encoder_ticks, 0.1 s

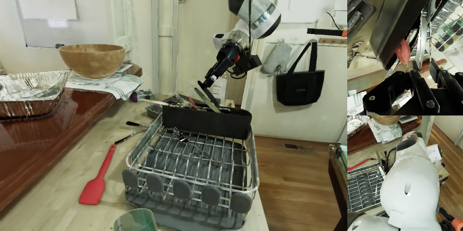R joints -21 13 -5 -121 59 113 -90, 566 -67 232, 28 73 -62, -58 64 50, 24. Camera 384 611 454, 37 -82 -45, -91 -42 3
1809,2201,1995,673,2719,3329,1021,24

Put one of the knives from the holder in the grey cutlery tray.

1820,2210,2002,675,2730,3358,1017,24
